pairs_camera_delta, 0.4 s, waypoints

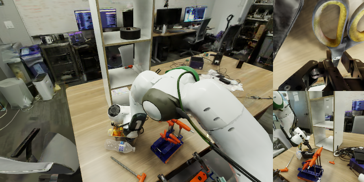R -109 273 995, 3 50 86, -100 -4 6, 21. Camera 832, 0 -81 -59

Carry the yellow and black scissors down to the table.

position x=-3 y=+3 z=+6 rotation rx=+0.4 ry=-0.2 rz=+0.2 grip=-21
